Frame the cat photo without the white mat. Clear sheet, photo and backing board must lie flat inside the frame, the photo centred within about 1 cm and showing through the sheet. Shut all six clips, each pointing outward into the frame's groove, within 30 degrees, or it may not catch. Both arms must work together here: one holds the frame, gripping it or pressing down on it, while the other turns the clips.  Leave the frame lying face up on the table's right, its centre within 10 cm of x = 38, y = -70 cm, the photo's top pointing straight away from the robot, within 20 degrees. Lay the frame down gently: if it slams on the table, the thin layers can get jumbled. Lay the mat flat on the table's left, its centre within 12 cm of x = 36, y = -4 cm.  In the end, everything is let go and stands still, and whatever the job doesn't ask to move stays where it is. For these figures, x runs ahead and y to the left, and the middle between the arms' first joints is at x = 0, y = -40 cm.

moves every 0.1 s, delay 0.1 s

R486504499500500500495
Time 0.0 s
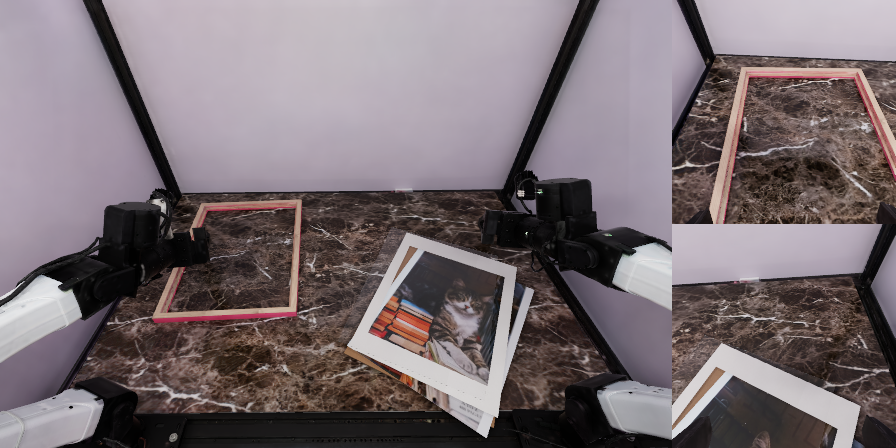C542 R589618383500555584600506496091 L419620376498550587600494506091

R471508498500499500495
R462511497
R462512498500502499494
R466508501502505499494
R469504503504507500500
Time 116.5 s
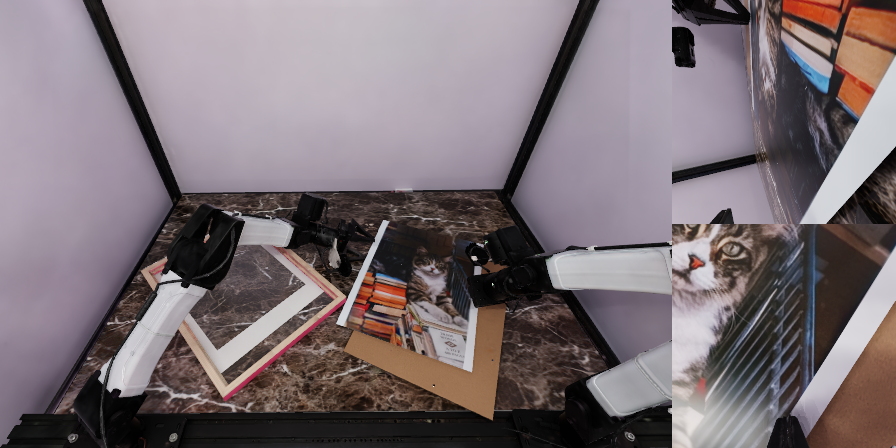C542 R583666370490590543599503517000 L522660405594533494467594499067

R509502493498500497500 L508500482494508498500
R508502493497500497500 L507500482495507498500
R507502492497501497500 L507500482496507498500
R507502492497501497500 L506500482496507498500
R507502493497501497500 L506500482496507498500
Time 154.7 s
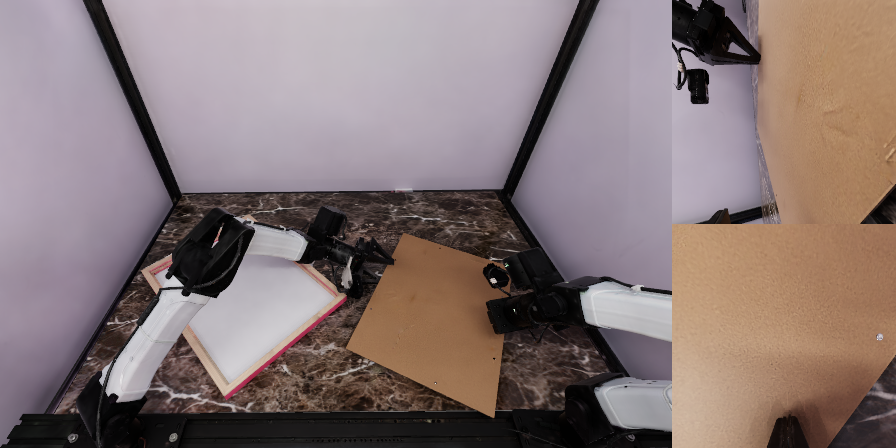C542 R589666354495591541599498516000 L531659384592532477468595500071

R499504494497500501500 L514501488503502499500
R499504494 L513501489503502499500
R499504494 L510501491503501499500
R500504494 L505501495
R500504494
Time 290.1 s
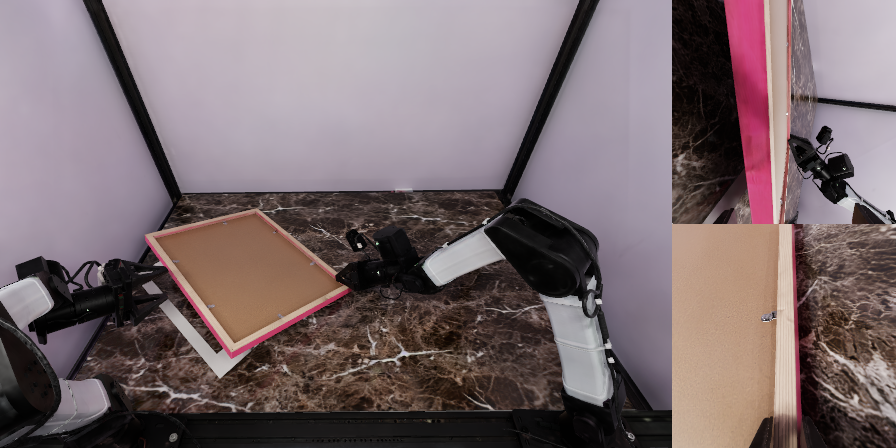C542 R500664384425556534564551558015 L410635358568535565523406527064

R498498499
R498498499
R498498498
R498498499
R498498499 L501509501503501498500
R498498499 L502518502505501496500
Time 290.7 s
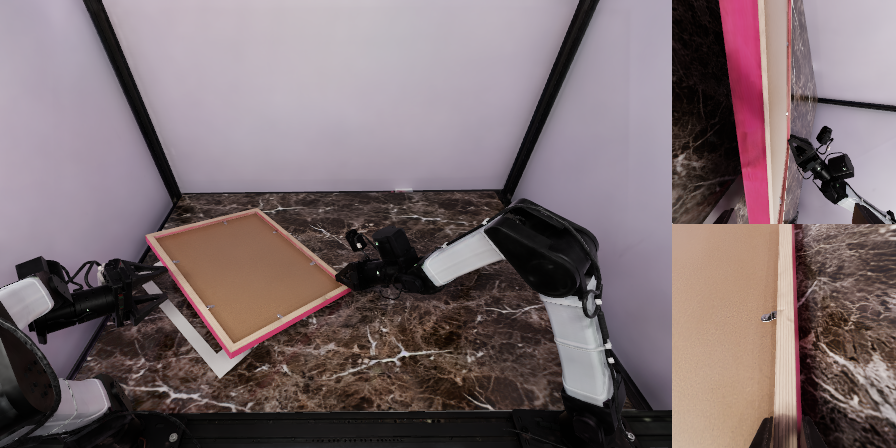C542 R500664384425556535564550558015 L410635358567535565523406527064

R498498498 L506523505505501495500
R498498498 L510519509506501494500
R498498498 L513506515508501497500
R498498498 L514498517508502498500
R498498498 L513494517507502498500
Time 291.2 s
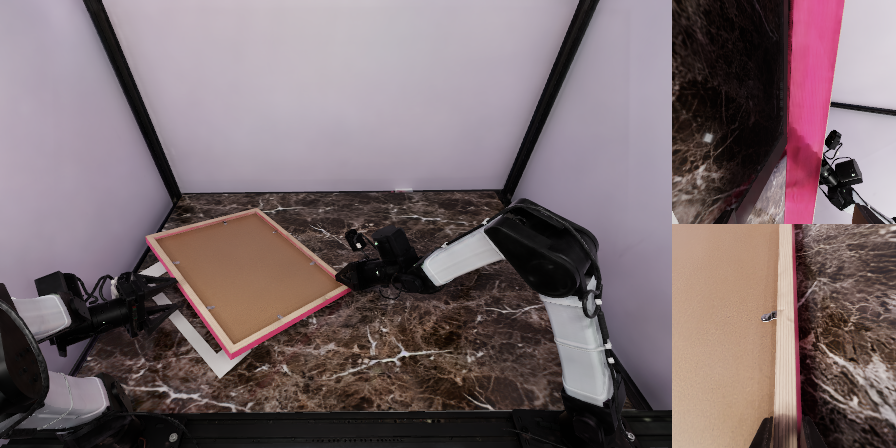C542 R500664384425557535565549558015 L413645360569532565518405527064

R498498498 L507493514506500499500
R499498498 L506495511504500500500
R499498499 L506499509
R499498499 L507501509
L508503508
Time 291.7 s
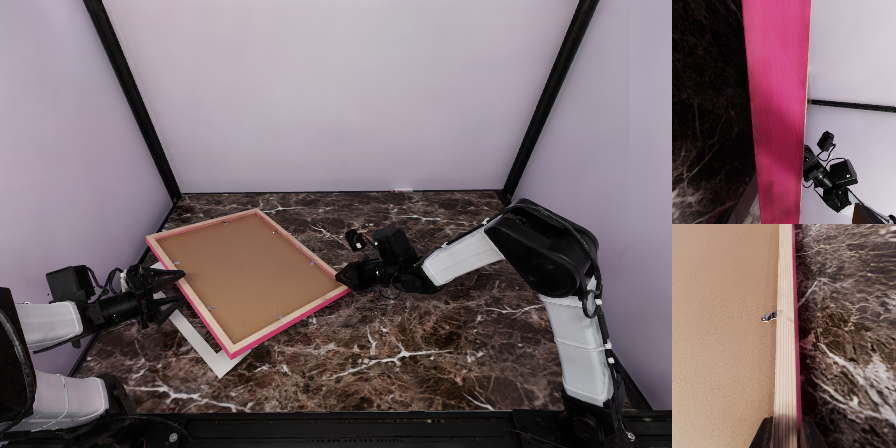C542 R500664384425557535565549558015 L416643364569528566518404522064

L508504508
L507502506
L504501505
L502500503
L502501502
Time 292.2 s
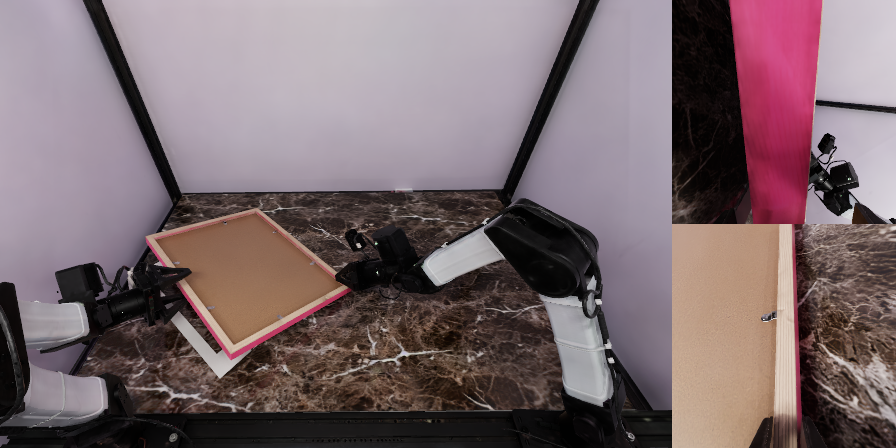C542 R500664384425557535565549558015 L417644366569528567517404523064

L503501500
L503502500
L503502499
L502501500
hold
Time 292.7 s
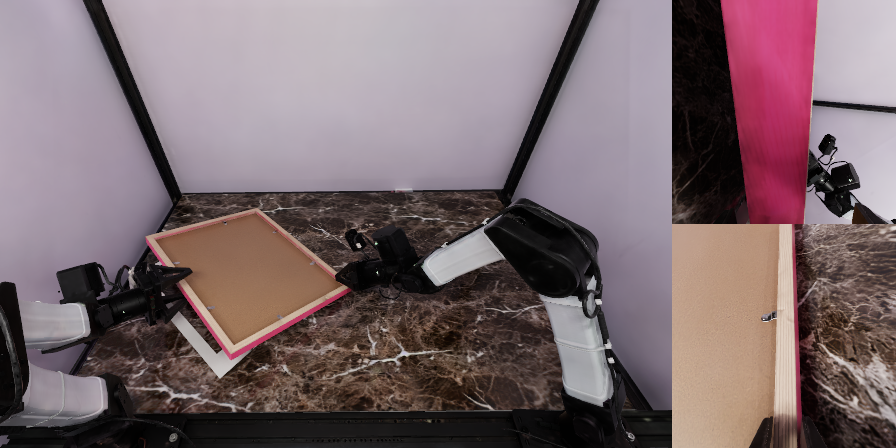C542 R500664384425557535565549558015 L418644366569528567518404522064

L500500500500500500460
L500500500500500500460
L500500500500500500460
L501498500501501499474
L502496499501501499480
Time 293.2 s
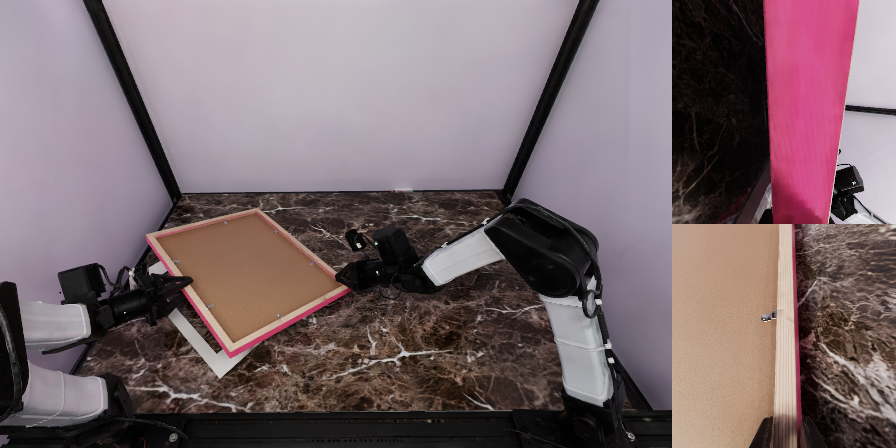C542 R500664384425557535565550558015 L417645366568530567519405522020

L502497499501501498481
L502497499500501498481
L502497499
L502497499
L502497499
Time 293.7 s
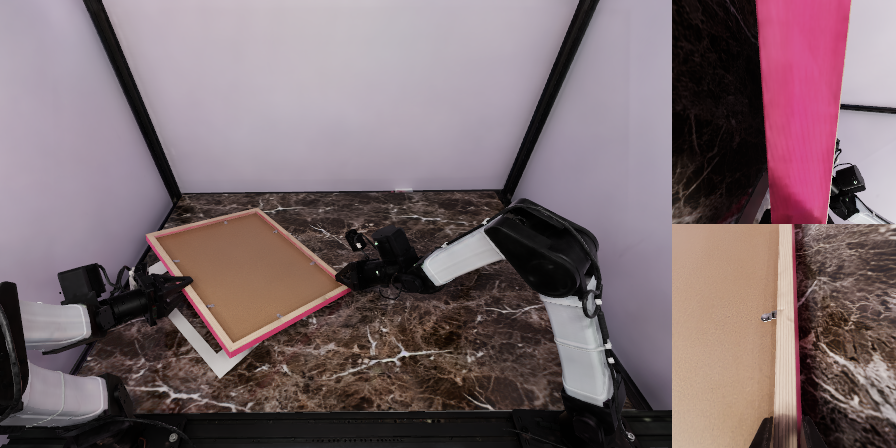C542 R500664384425557535565550558015 L417645366568529567520404522019

L501497499
L501497499
L501497499
L501497499
L501497499
L501497499
L501497500
L501498500
L501498500
L501498500
L501498500
L501498500
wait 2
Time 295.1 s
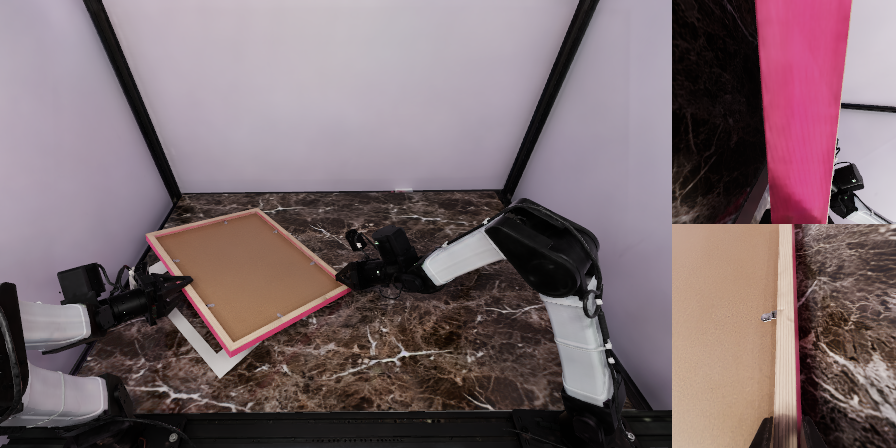C542 R500664384425557534564550558015 L418645366569529567519404521019

hold
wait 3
R500500500
R500500500500500501515
R500500500500500501515
R501500500500500501514
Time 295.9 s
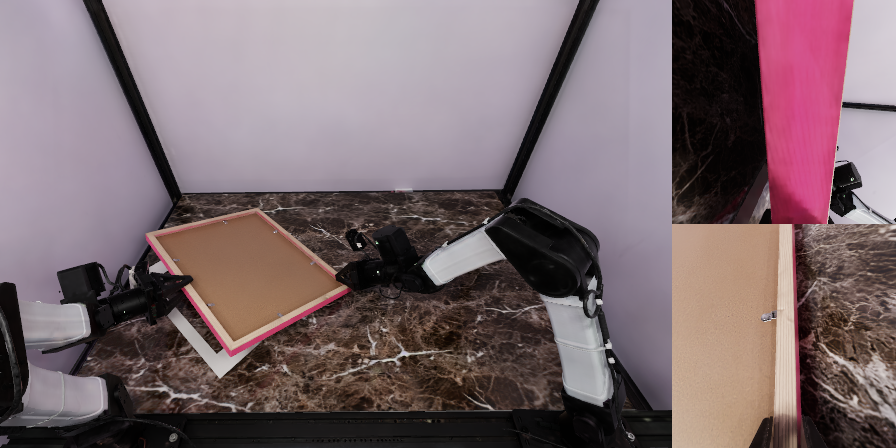C542 R500664384425557534564550558028 L418644366569528567518404521019

L500503499
L500503499
L500503499
R503486499 L500503499
R507472499 L500503499
R510459498 L500503499
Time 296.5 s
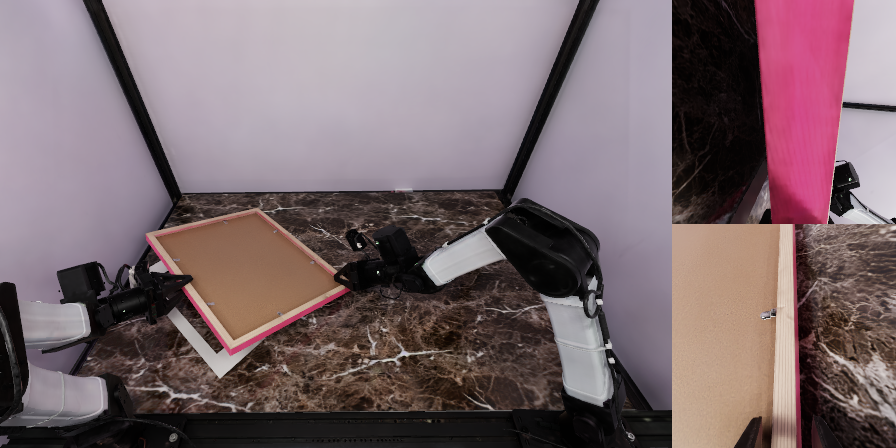C542 R501663383425557534564550558029 L418644366569528567518404522019

R512450501 L499503499
R519451500 L500503499
R525456497 L499504499
R524471496 L500504499
R530484490498501498500 L499504500
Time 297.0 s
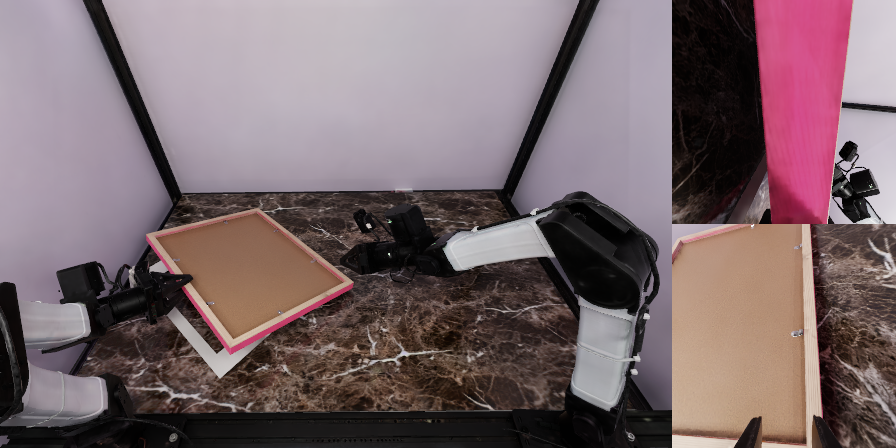C542 R506643382423554535562551559029 L418644366570527566517404522019

R535493485498501497500 L499504500
R542497481497501497500 L499504500
R532494488 L499503500
R530488490 L499503500
R531489488 L499502500
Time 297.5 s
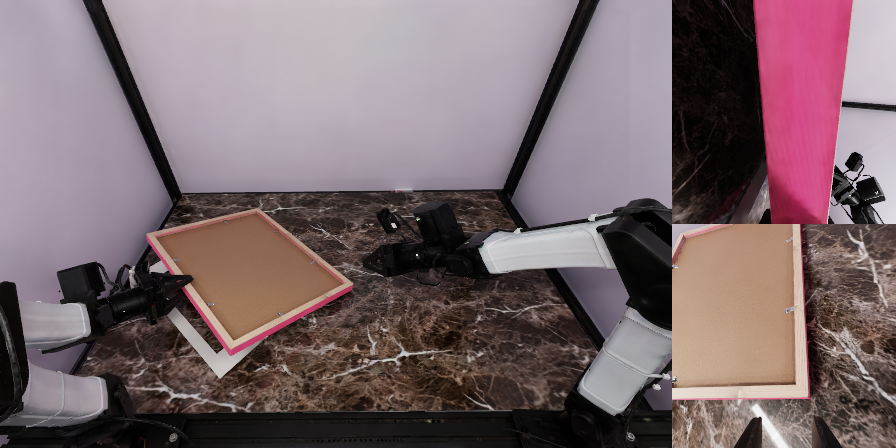C542 R518640375424556534564551558029 L418644366570528566518404521019

R539492482 L499502500
R530493488
R529492487 L503487501
R530494485 L506472502500500500490
R539497480 L510459503
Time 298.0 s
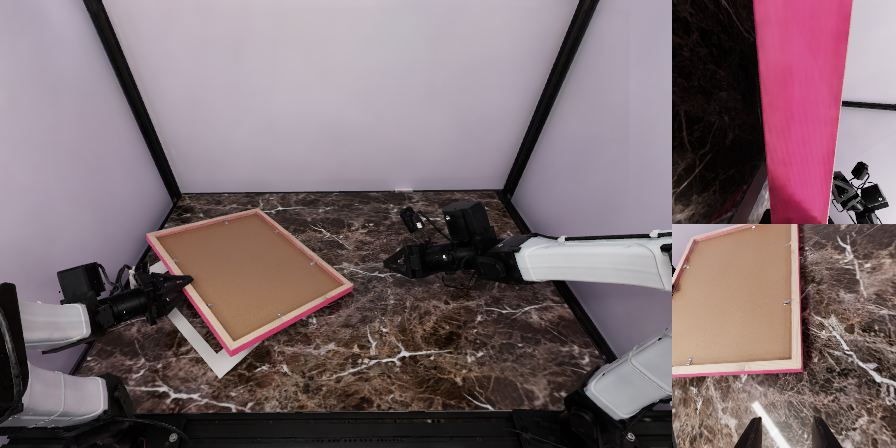C542 R530636369424555535564551558029 L419643365569529566519404522019

R530496486 L507462505
R529494485 L507457507504503500490
R531498483 L508451509508504501490
R539500478497499498500 L510441509511505503490
R530499483498499499500 L510447508513506503490
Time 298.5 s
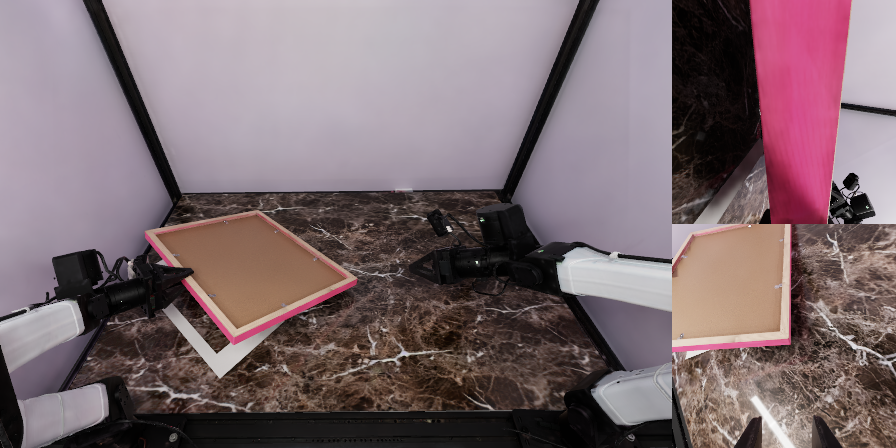C542 R544632363424554537564550558029 L422635365569533565517406530019

R528498482497498498500 L511448509519508506490
R530501481496498498500 L512449512526509509490
R539502479495500497500 L515445513531511512490
R529502482496499498500 L512446513531510511490
R529502482495500496500 L512441515535510511490
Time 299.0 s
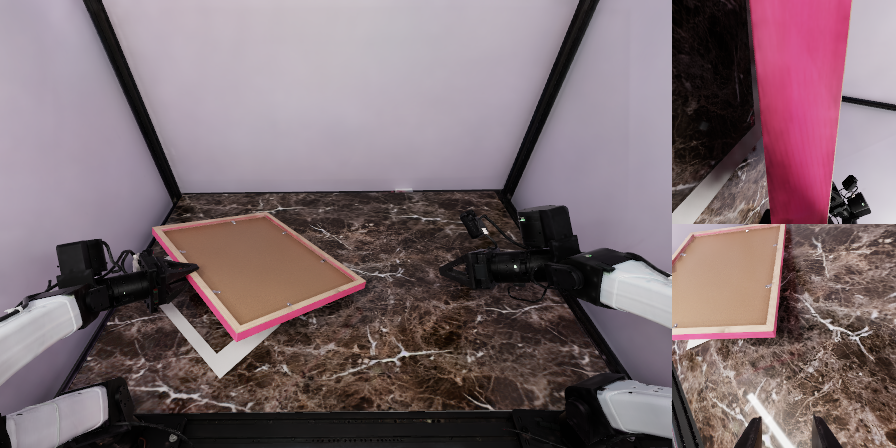C542 R557627358426553540566548558029 L426632364572535560520407531019

R531504482494501495500 L512437518539510512490
R541502483494504494500 L515432519543511514490
R530498487496502496500 L512432519542510513490
R514497490496499498500 L507433519541509511490
R516494493497500496494 L508431520543508511490
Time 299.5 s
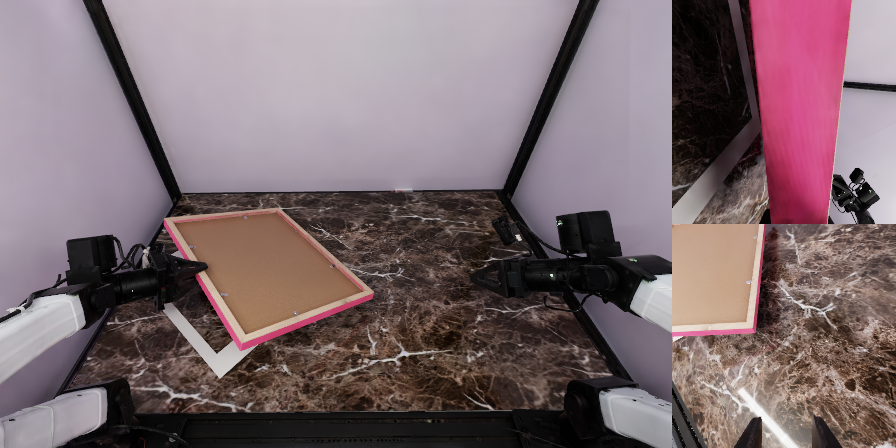C542 R569629353431559542571546553029 L431630364574535557526406523019

R529490495498505494494 L512429520546510512490
R527489498499505495495 L512430519544509511490
R530488497499506494500 L514427519546510511490
R517493495498502496495 L509429519543508510490
R528492498497506494495 L513426520547509511490
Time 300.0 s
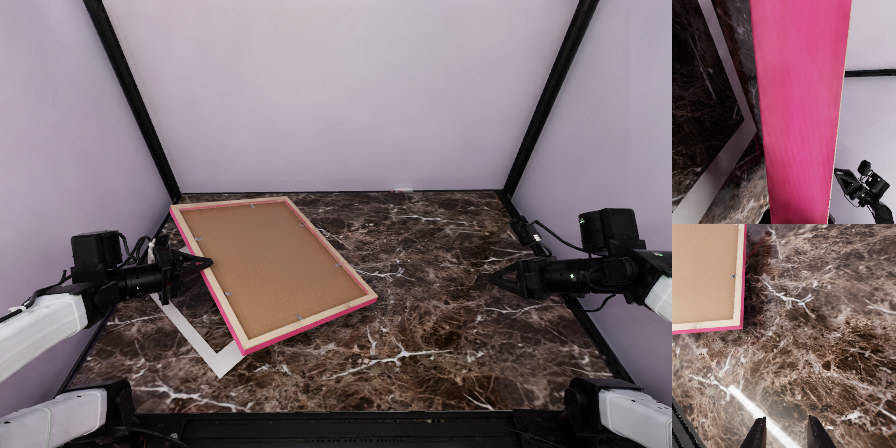C542 R579627353438564546578541547022 L434628365576533556531406512019

R519493499498504495500 L511428519545508509490
R514493500498503496500 L508431519542507508490
R520494501498505494500 L512429519545507508490
R519495501498506495500 L510431519543506508490
R525493503499508493500 L512429519544507508490
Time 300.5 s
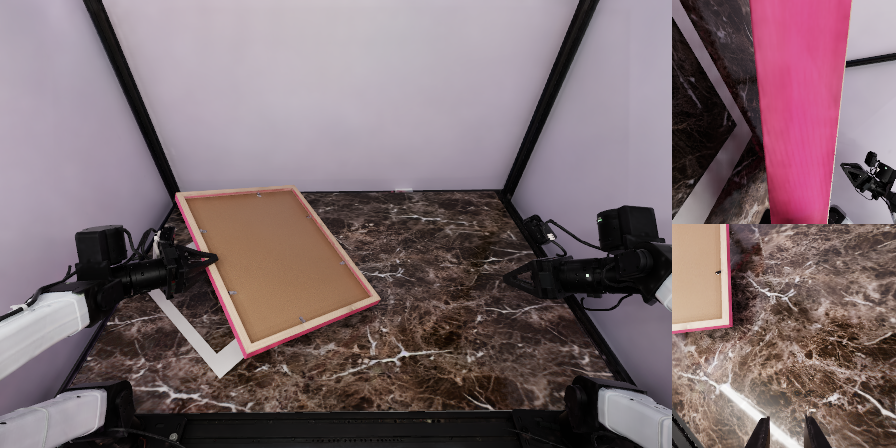C542 R585626352444566550582538542019 L438626366577531555536407502019

R516495502498505495494 L508430518542506507490
R511495502498503496494 L505431518540505506490
R522494503498507493500 L512426519545506507490
R521495504498507493500 L511427519544506506490
R519495504498506494500 L510428518543506505490
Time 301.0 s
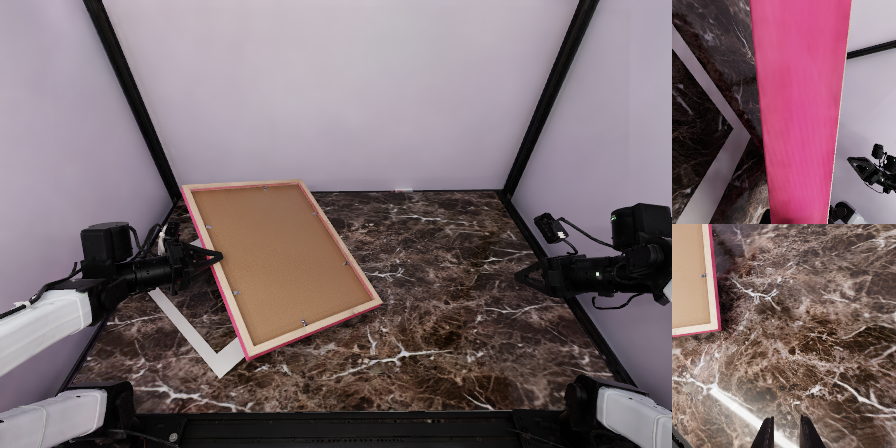C542 R590625352451569553587533537014 L441625366579530554539408494019

R510497502498503496500 L505429517541504504490
R507497502498502498500 L503429517540503503490
R506496502498502498500 L503430516539503503490
R522495504498508494500 L512425517545506505490
R520495504499507495500 L511427516543505505490
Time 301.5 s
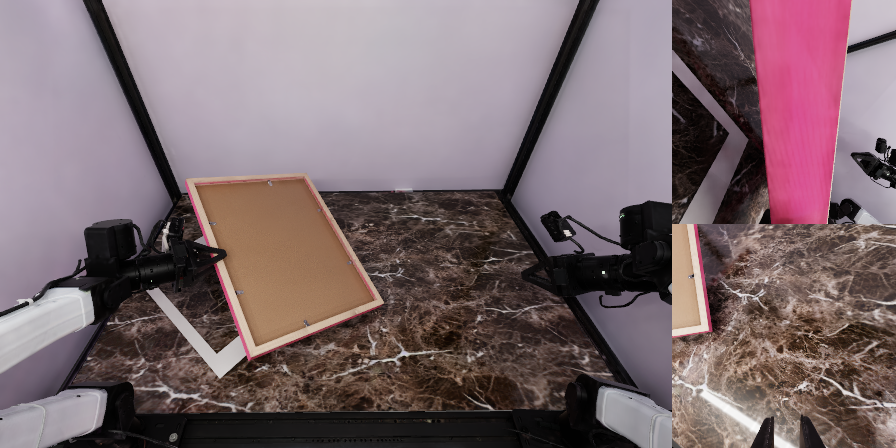C542 R592624353454571554588530535014 L441622367579528554541410487019

R521497503499508494500 L513433514541505504490
R526499502498509492495 L516441514539505504490
R537497503498512489495 L521445514540506506490
R537495504499512490500 L520447514539505505490
R540496503499513488500 L522442516542505506490
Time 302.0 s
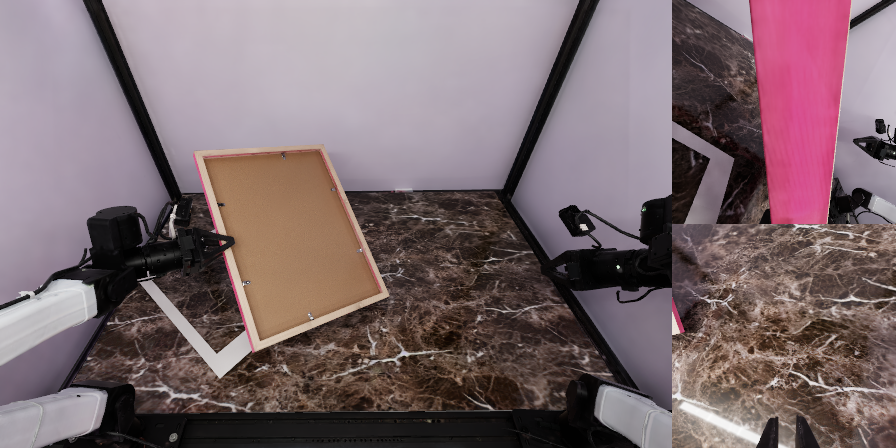C542 R604622354470574560595521522009 L449615368584522550544417464019

R541497503498513488500 L522439517544504505490
R537497502498512489500 L519438519543502504490
R541495504499513488491 L522437518544503504490
R543496504499514487491 L524436518545503504490
R540495505500513487500 L521438517542502503490
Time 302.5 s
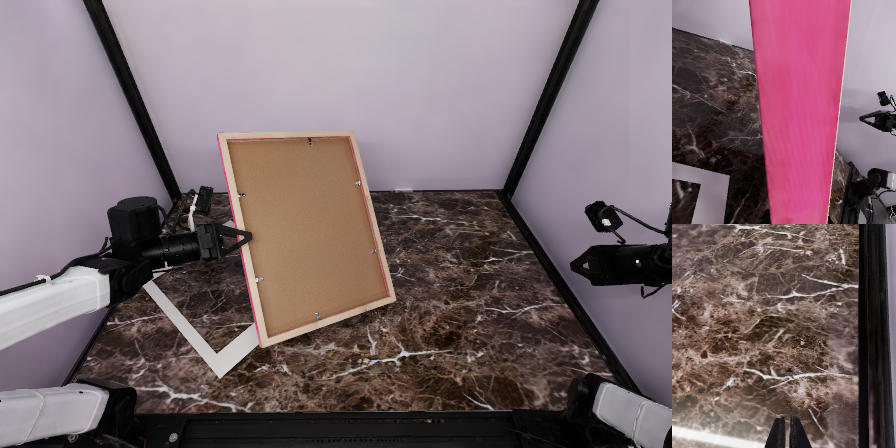C542 R617622355488579560599510506000 L458612370587521545546431444019

R529494506501509490500 L525436517545503503490
R517493506502505493500 L528437518546503504490
R511494506502503496500 L533439520549504505490
R509494505502502497500 L535441520550504505490
R507494505502502497500 L534446520549504505490
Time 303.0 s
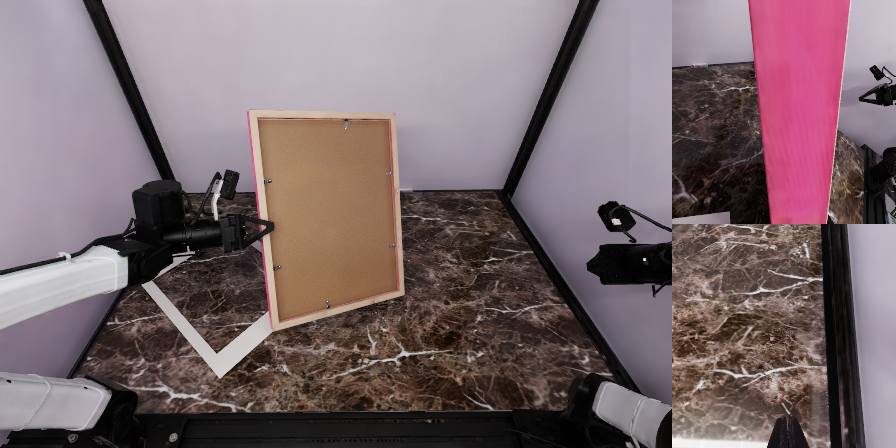C542 R622622355497580560600503500000 L471606372591518538542453422019

R507494505502502497500 L534450520549503504490
R505495505502501498500 L534454521548503504490
R503497504 L534457521548502503490
R501499502 L534461521547502502490
L535464520546502502490
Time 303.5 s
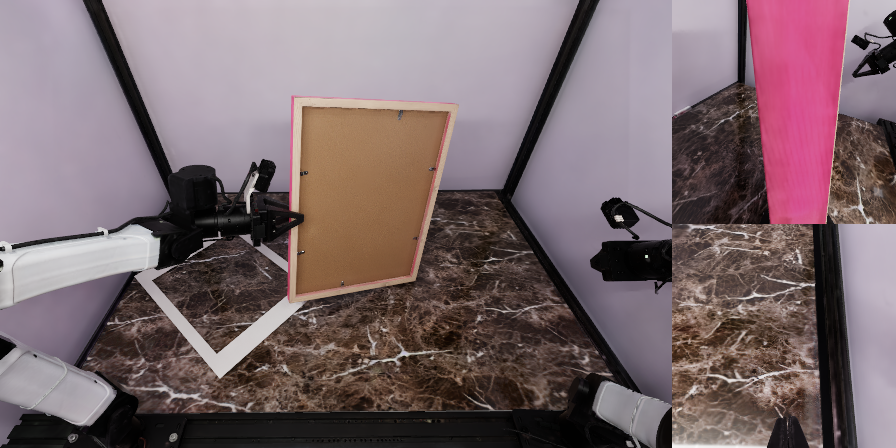C542 R624621356500579561600501499000 L486602374594517530532487406019

L535467520546502501490
L535470520545502501490
L534474520544502500490
L534477520544502500490
L534481519543502500490
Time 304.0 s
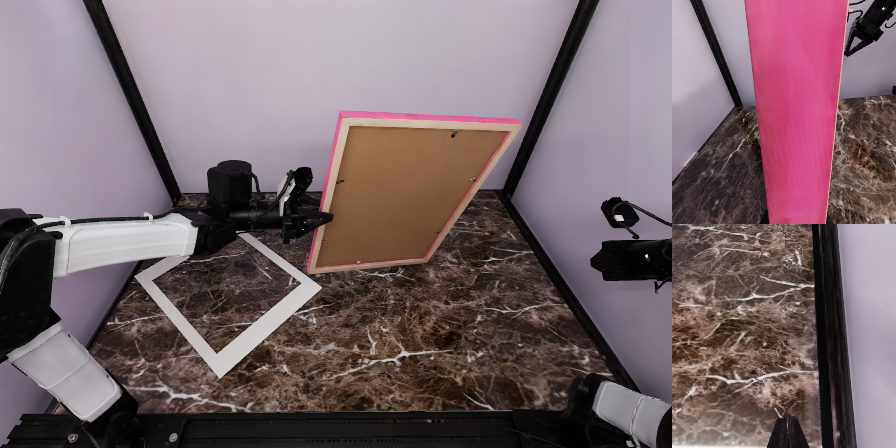C542 R624621356500579561600501499000 L500604377596516522518523404019

L534483519542503500490
L533487518541503499490
L532489518540503499490
L531492517540503499490
L532493516539503499490
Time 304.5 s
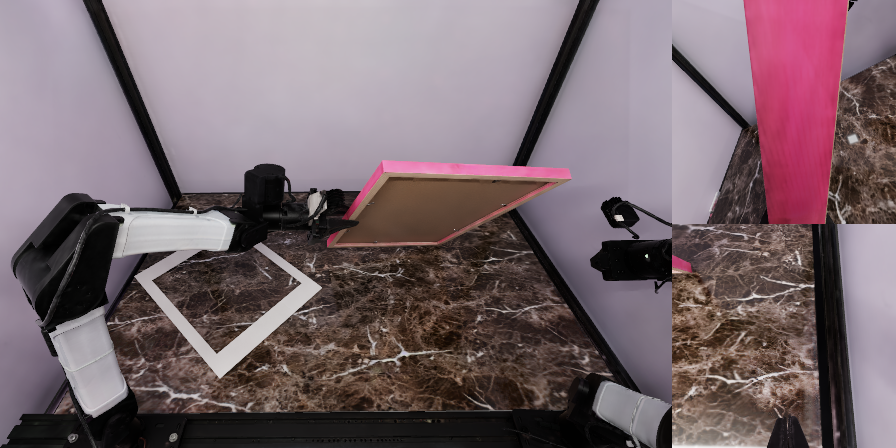C542 R624621356500579561600501499000 L513611380597517515503556417019

L531496515539503499490
L531498515538504499490
L530500515538504498490
L529502515537504498490
L528505514537504497490
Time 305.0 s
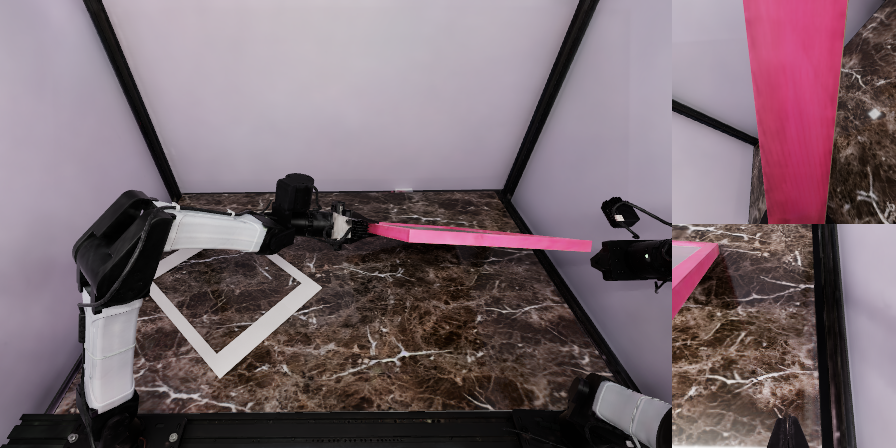C542 R624620356500579561600501499000 L524622382597520510489580441019

L527505513536505497490
L520496511529503495490
L517495510526502495490
L514492509523502494490
L516491509522502493490
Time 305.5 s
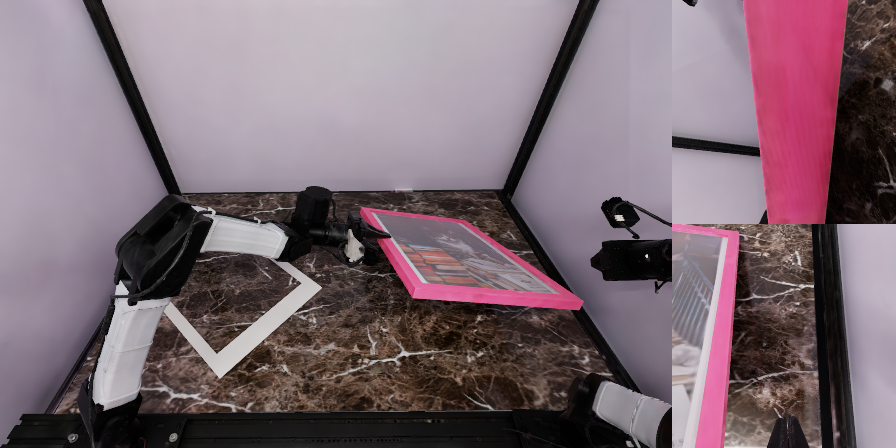C542 R624620356500579561600501499000 L530633384597523507480592466019

L515490509520502493490
L515486507519502492490
L514483506517501492490
L514480506516501492490
L514478506515501492490
